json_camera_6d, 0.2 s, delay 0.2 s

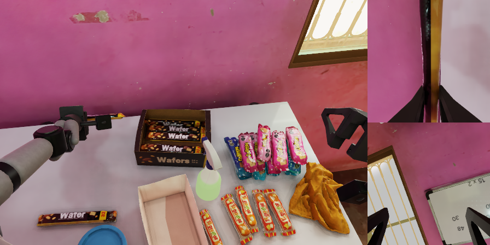R 290 -4 477, -14 -45 88, -94 -22 -26, 89. L -325 -11 868, -7 -16 98, 5 98 17, 16. Camera 778, 0 -64 -77
{"right": {"position": [0.290, -0.004, 0.477], "rotation": [-0.306, 0.869, 0.390, -0.942, -0.217, -0.256], "gripper": 0.089}, "left": {"position": [-0.325, -0.011, 0.868], "rotation": [0.996, -0.063, 0.057, 0.052, 0.985, 0.166], "gripper": 0.016}}

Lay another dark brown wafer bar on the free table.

{"right": {"position": [0.292, -0.003, 0.479], "rotation": [-0.306, 0.869, 0.390, -0.942, -0.217, -0.256], "gripper": 0.089}, "left": {"position": [-0.357, 0.018, 0.900], "rotation": [0.995, -0.072, 0.070, 0.051, 0.962, 0.267], "gripper": 0.013}}
